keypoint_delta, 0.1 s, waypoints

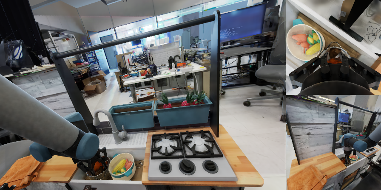R -324 493 386, 11 99 -12, -89 5 -45, 43. Camera 564, -8 37 93, 98 21 0

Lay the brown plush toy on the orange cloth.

R500498499465502484537498519
